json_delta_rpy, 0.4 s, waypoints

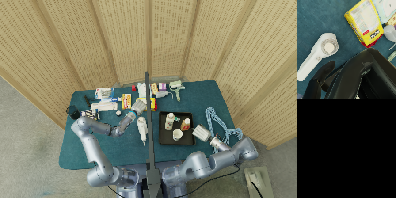R 302 -351 143, 31 10 -94, 60 75 28, 44, tips -12 92 131, -21 131 149, -25 78 87, -35 84 69, -49 88 54. L 465 39 215, 27 -13 -95, 75 -59 29, 43, tips -13 81 136, -2 117 159, 12 71 98, 28 78 86, 43 81 74. Camera -142 5 1336, 53 -1 -85, -6 -100 -2

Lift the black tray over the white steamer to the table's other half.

{"right": {"position": {"x": -5.0, "y": 3.7, "z": -54.0}, "rotation": {"roll": -20.2, "pitch": -0.5, "yaw": 16.9}, "grip": 0.43, "thumb": {"thumb_x": -0.1, "thumb_y": -0.4, "thumb_z": 0.6}, "index": {"index_x": 0.1, "index_y": 0.8, "index_z": 0.1}}, "left": {"position": {"x": 44.1, "y": -113.4, "z": -118.0}, "rotation": {"roll": 14.4, "pitch": 6.9, "yaw": -15.9}, "grip": 0.42}}
